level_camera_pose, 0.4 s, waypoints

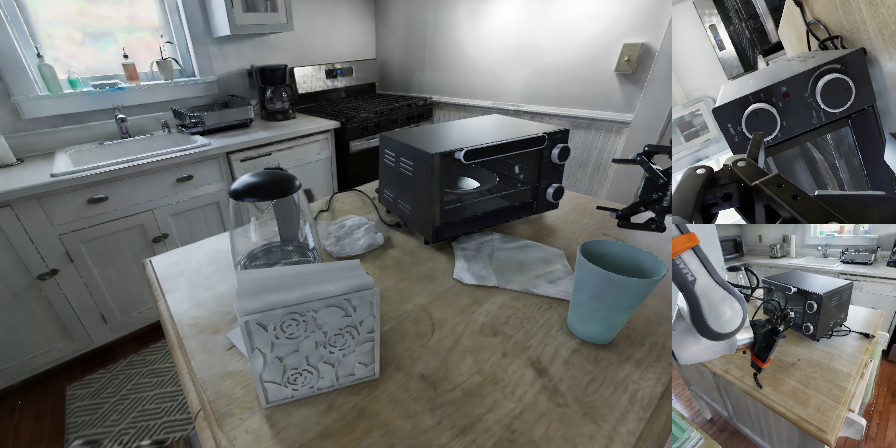R 511 267 591, -35 23 91, -26 91 -33, 88. Camera 390, -3 48 88, 100 6 0
R628567398465523591474591467088

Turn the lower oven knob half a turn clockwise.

R628567398464522591473591467088
